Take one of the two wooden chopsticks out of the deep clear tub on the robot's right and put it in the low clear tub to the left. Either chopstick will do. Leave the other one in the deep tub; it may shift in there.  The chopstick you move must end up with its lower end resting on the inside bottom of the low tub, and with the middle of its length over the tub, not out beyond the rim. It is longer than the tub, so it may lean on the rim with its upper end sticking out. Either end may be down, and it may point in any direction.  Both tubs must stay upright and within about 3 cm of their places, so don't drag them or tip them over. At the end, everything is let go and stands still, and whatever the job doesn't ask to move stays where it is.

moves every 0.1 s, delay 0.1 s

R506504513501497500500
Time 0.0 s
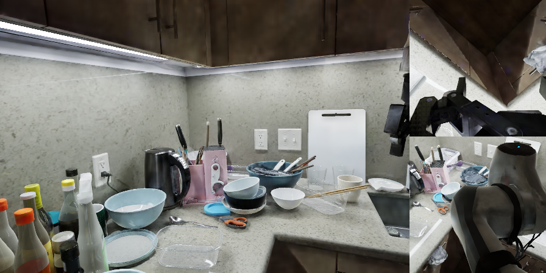C508 R606535384493600505406495467088e636452264

R512508526502495500500
R512508527502494500500
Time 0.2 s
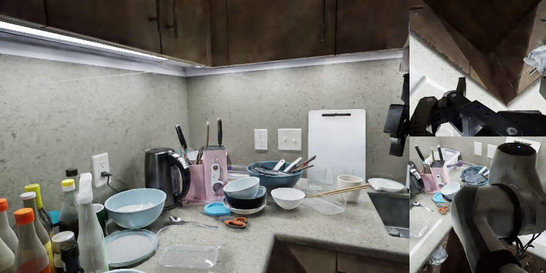C508 R606536386492600506406495466088e636452266

R516510535501493500490
R517510541502491499490
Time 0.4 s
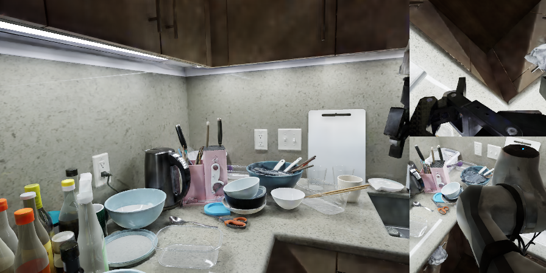C508 R608537389491599507407494464087e636451268

R518511547502490499493
R519512550502490499495
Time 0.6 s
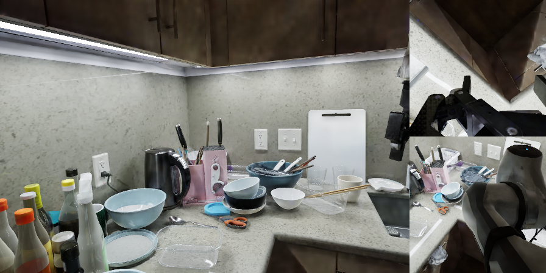C508 R610539393491599508408495461078e635449272

R519512552502489500495
R518512553502489500500
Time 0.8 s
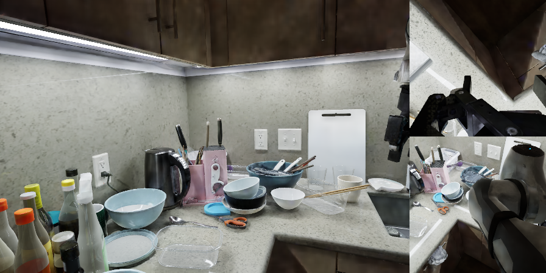C508 R614541400491599509410496457075e634448278

R517512553502489501495
R517512553503490501495
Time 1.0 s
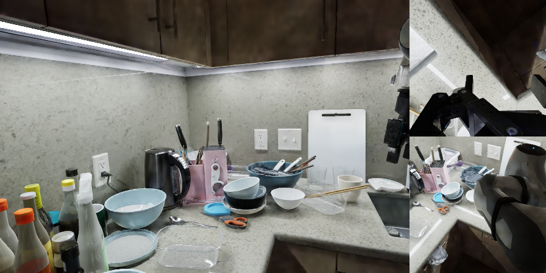C508 R617543406490599509412496452072e632447284

R517512554503490500500
R517512554503489500494
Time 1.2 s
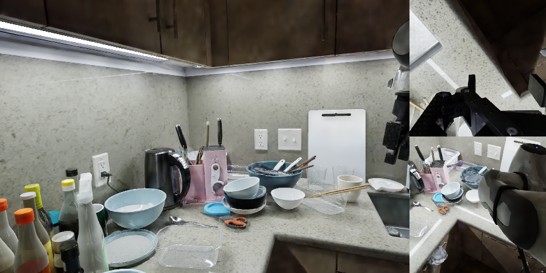C508 R620546414489599511415496447068e630446292

R517512554503489500494
R518512555503489500500
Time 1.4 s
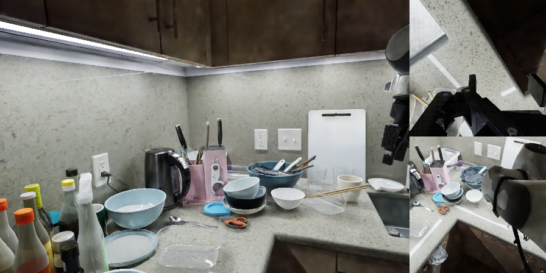C508 R622547419488599511417496444064e628446297

R519513555503490500495
R519514556503490499495
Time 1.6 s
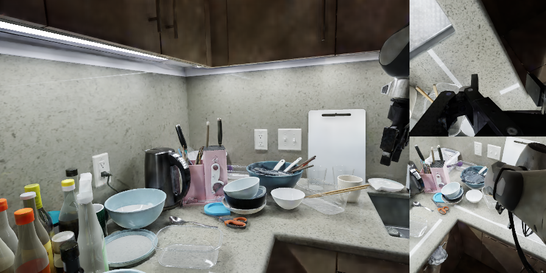C508 R624549425487598512420497440061e624446304

R519514556503491499500
R520515556503491499500
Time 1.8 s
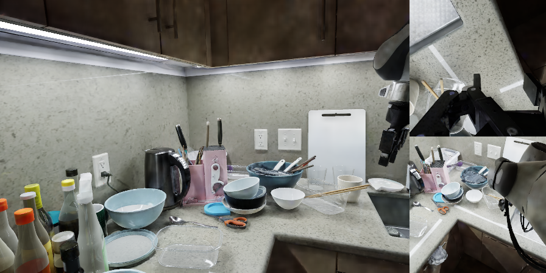C508 R627551432486598513423497437056e621448311

R521516555503492499500
R523517554503493499500
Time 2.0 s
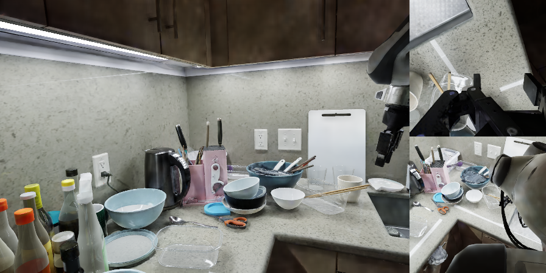C508 R629554438485598514425498434056e617450318

R523518553502494500493
R521519552502495501493
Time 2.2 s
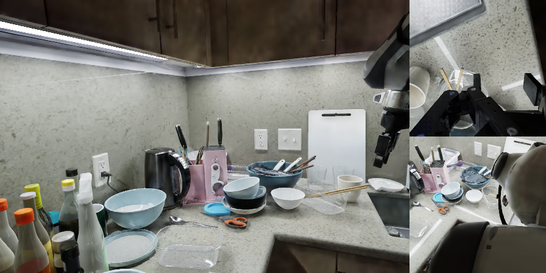C508 R632556445485598516427500432055e614453325

R518518549501495502495
R513514539501496501500
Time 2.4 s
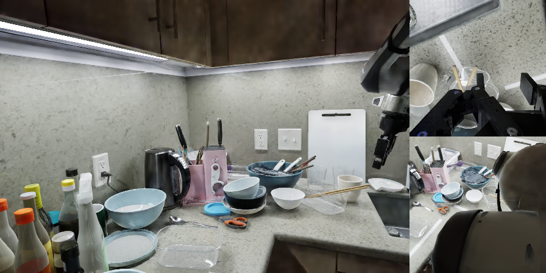C508 R636559452485597517428500431049e613456332

R510511534500497502500
R507508530501497502500
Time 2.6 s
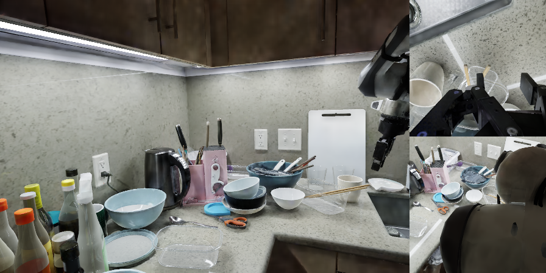C508 R638562456485597517428501430049e612460338

R506506527501497503500
R506505524501498502500
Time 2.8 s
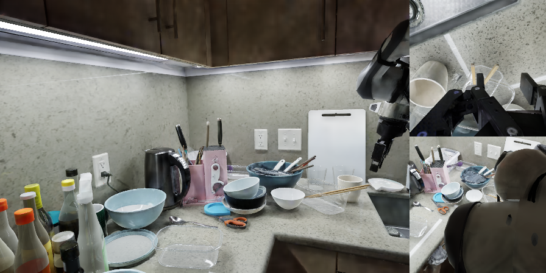C508 R639564460484597517429501430049e612462341

R505504521500498502500
R504503518
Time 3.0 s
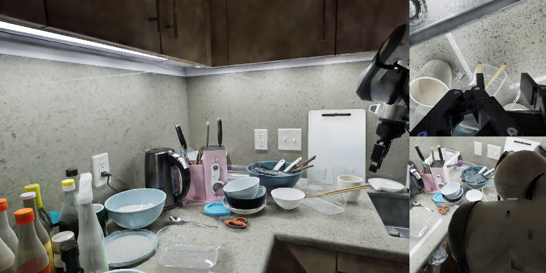C508 R640565462484597517429501430049e612464344

R502502517501498503500
R502502516501498503500
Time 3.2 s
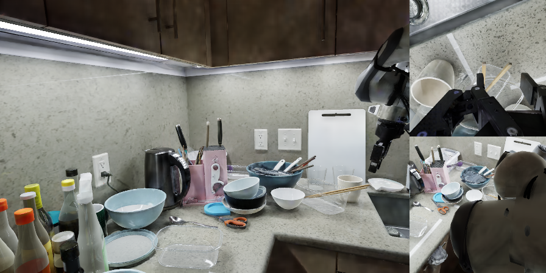C508 R641566465484597517429501430049e612466346

R502502515501498503500
R503501514501498502500
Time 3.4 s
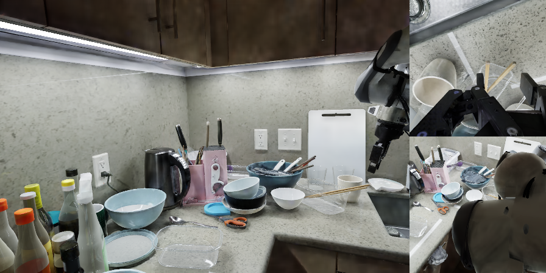C508 R642567466484597518429501429049e613467347

R501500511
R500499509
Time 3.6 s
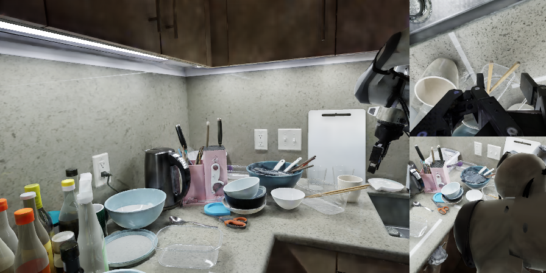C508 R642567467484597518429501429049e613468348

R498498507
R498497506500499503500
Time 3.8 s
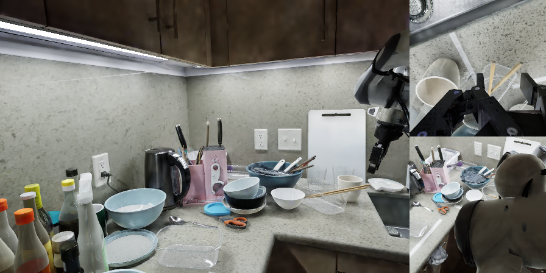C508 R642568468484597518429501429049e613468349

R498497505500499503500
R499497505
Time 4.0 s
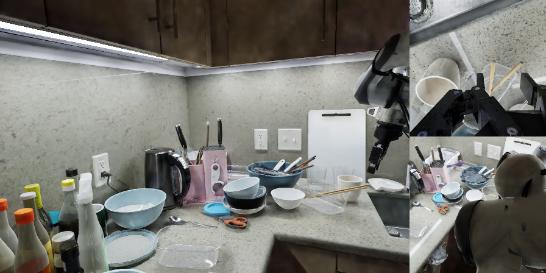C508 R642567468483597518429501429049e613469349

R500497504
R500498503
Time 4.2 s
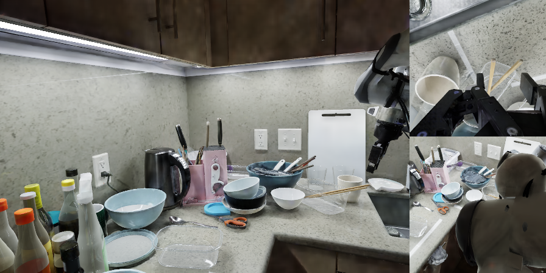C508 R642567468482597518430500429049e613469349

hold
hold
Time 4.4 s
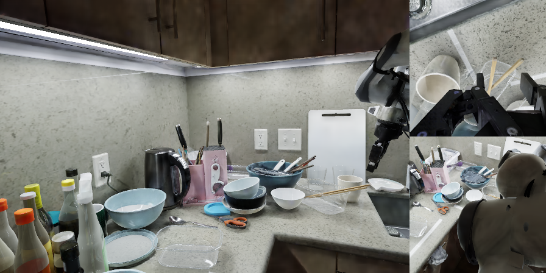C508 R642567469481597518430500429049e614469349

hold
hold
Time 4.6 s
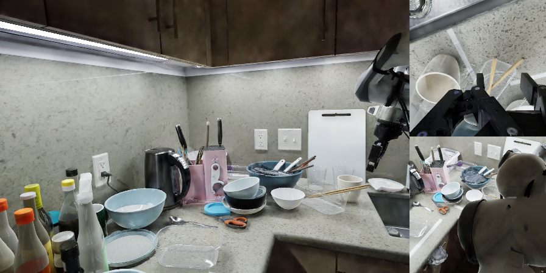C508 R642567469481597518430500429049e614469350

hold
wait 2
R498510502500500500486
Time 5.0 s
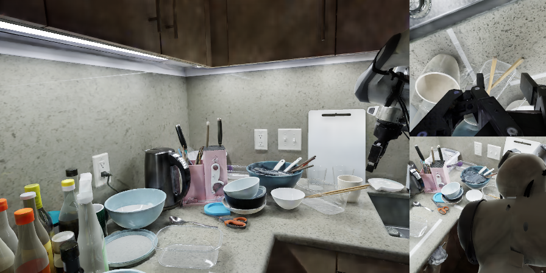C508 R642567469481597518430500429049e614470350

R495521505500500500486
R494531508500499500480
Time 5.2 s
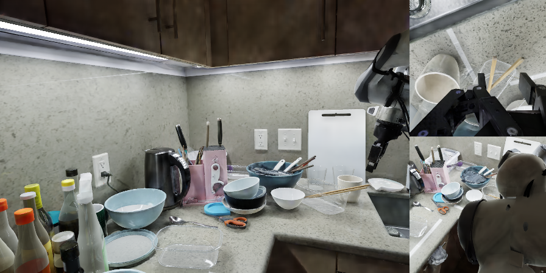C508 R642567469481597518430499429041e614470350

R494536510501500499490
R497533512501500498491
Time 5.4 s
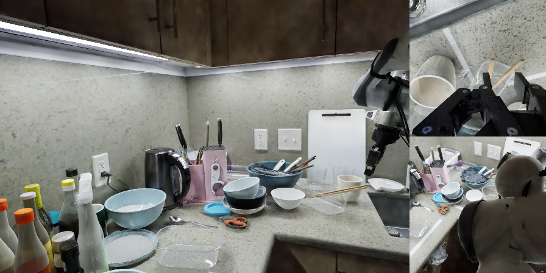C508 R640572469480597517430498428030e613471351

R499528511
R499521511
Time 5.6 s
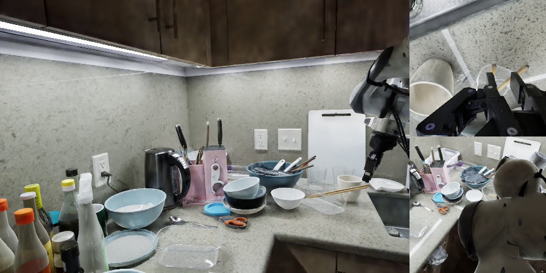C508 R639577470480597516431497428025e613474353

R500516510
R501512509
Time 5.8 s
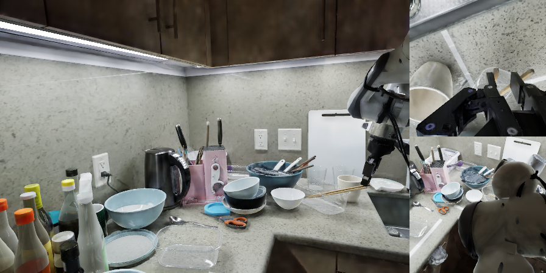C508 R638581471480597515431497428025e613476355

R501510508
R502508508
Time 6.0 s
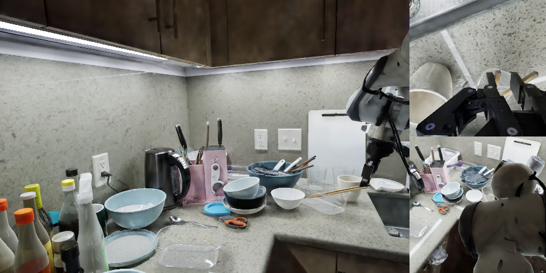C508 R638582471480597515431497428025e613477356

R501508507
R501509507
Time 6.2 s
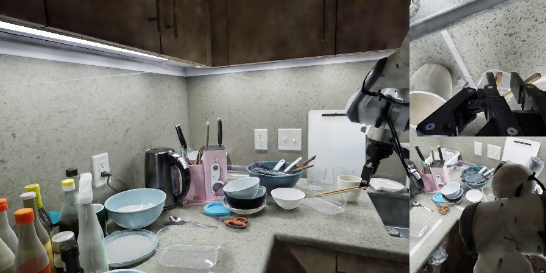C508 R638584472480597516431497428025e613477356

R501509507
R502507506503500499495
